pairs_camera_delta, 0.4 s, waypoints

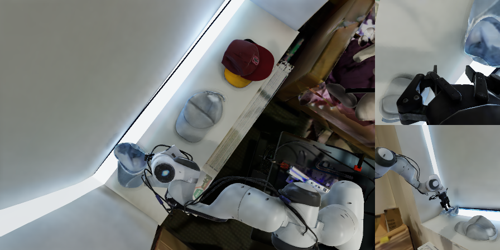R -130 144 1220, -14 -5 99, -98 -14 -14, 66. Camera 1347, 0 -8 -100

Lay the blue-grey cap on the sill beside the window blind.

position x=-66 y=+60 z=+0 rotation rx=+2.9 ry=-2.2 rz=+12.8 grip=-1
